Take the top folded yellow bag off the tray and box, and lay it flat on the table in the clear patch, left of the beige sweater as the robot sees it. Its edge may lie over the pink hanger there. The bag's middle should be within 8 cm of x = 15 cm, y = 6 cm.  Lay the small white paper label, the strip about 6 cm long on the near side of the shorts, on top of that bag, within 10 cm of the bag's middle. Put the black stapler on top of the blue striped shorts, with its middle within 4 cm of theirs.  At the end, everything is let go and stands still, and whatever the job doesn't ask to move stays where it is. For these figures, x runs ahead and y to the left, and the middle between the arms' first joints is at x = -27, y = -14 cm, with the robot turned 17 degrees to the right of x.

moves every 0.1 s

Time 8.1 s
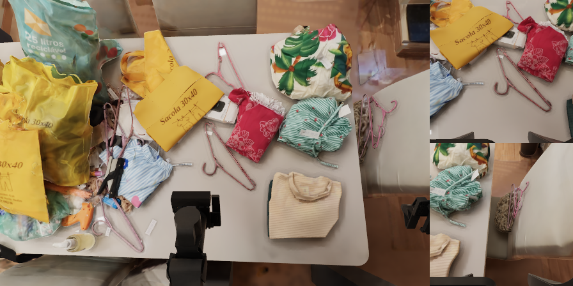C576 R622713252497570571600500504074 L474713254501568573600500499074

L500503509502493495473
L500506519504487490473
L499511535508476481486
L498520546509468475507
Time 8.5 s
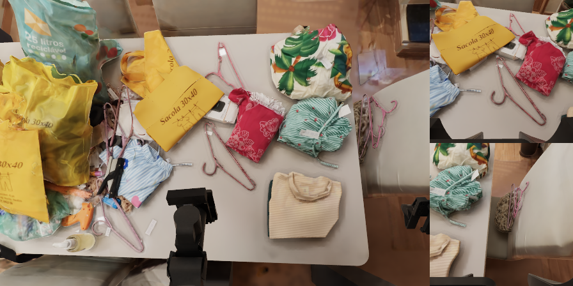C576 R622713252497570571600500504074 L476711261500562578599489509049

L497530553509462470500
L496536554508458467500
L495536555510456465500
L494533556511455465500
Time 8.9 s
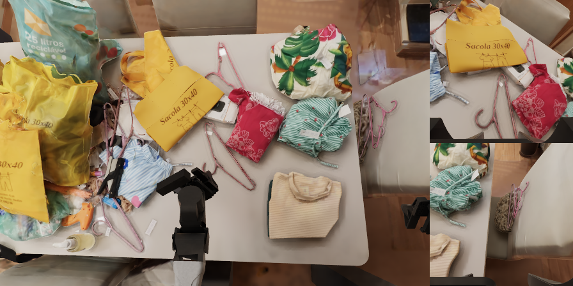C576 R622713252497570571600500504074 L475717278487556582581459541047

L494534557512454465500
L495536558513455465500
L496536562514455466500
L495531567516454466500
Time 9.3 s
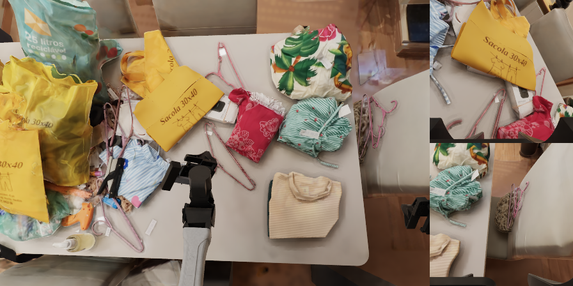C576 R622713252497570571600500504074 L475730295471557577542435563047

L494527570518453467500
L493529568518453467500
L492531558515458470500
L492534547512462473500
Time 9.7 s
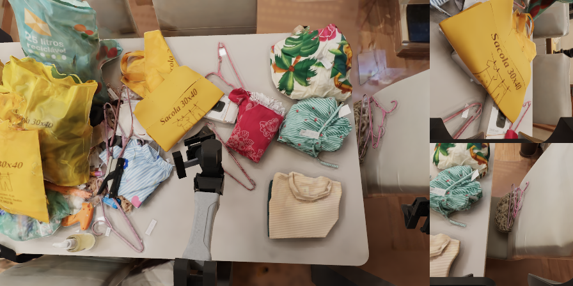C576 R622713252497570571600500504074 L475735319458554573494418557047

L491533529507470479500
L492534517503476484500
L494532503498484490500
L495530497495489495500
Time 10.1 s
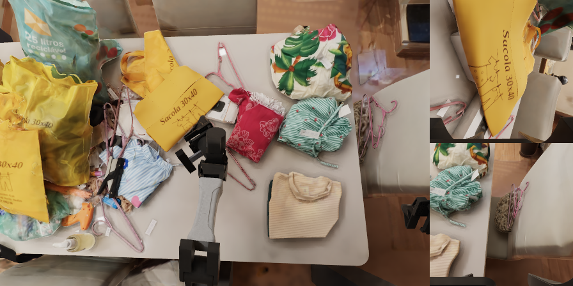C576 R622713252497570571600500504074 L473737327452554569469416544047

L497529492493493498500
L498528493493495499500
L499529493493497500500
L499529493492498501500
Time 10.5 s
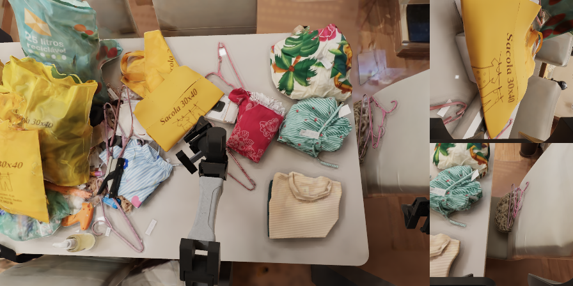C576 R622713252497570571600500504074 L473738327451555567466417544047

L499527493493498501500
L499519494495499501500
L499508497
hold
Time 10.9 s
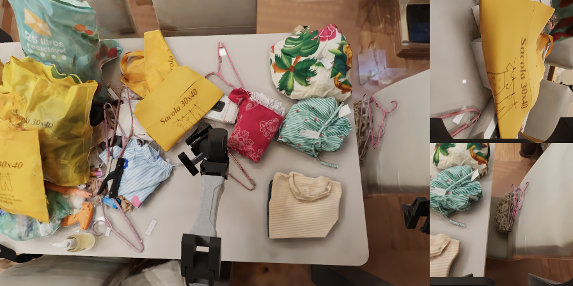C576 R622713252497570571600500504074 L472744326450559563466419548047

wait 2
L495507506500499500500
L489514513500498500500
L484521520500497500500
L482523524501496500500
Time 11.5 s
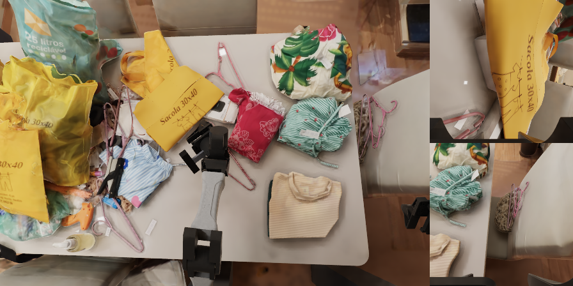C576 R622713252497570571600500504074 L472750329449560562466420549047

L480516521502496499500
L480509519503497499500
L482503517503498499500
L485501518503499500500
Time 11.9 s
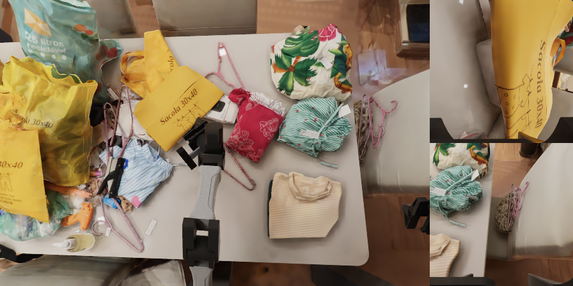C576 R622713252497570571600500504074 L467756333447560560464420548047

L487502518503500500500
L488504516
L491503511
L493500508
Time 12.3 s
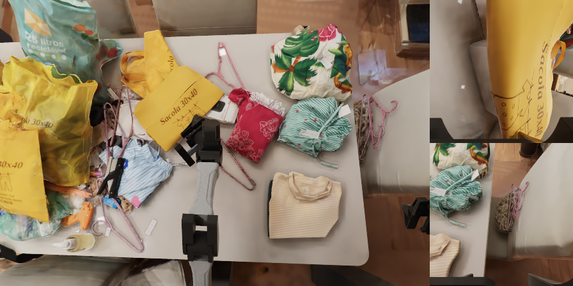C576 R622713252497570571600500504074 L464758336446559560463419547047

L496497506
L498496507
L498495507
L498496507
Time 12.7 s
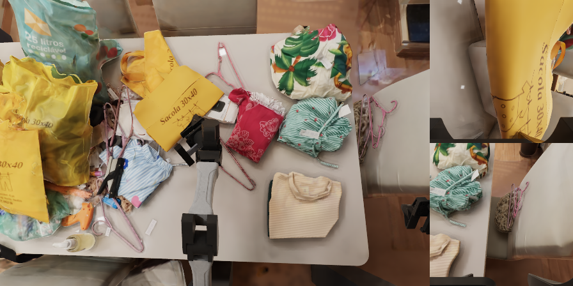C576 R622713252497570571600500504074 L464758336446559560464419546047

L498497505
L498499503
L500501502
L502500502
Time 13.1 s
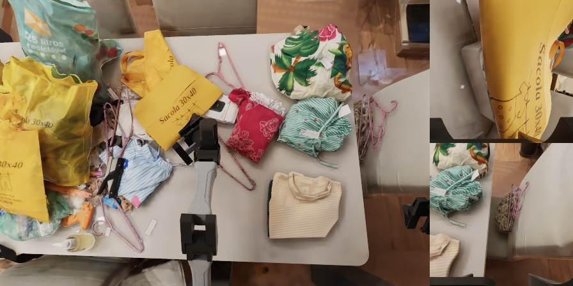C576 R622713252497570571600500504074 L463758337446559561464419547047

L502499502
L502498502
L502498501
hold
